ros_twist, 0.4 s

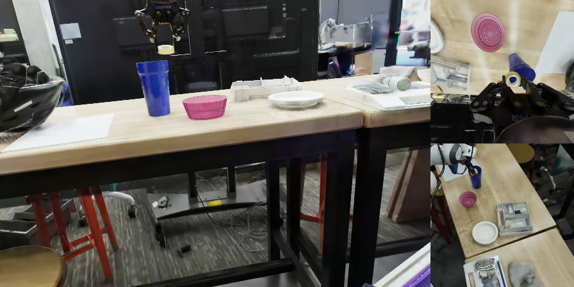R 685 261 185, 29 -7 -96, 28 96 1, 45. Camera -78 578 173, 82 -48 -32, -53 -85 -8

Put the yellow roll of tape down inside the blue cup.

twist: {linear: {x: 0.027, y: 0.043, z: -0.012}, angular: {x: 0.00, y: 0.00, z: 0.00}}
gripper: {position: 0.005}
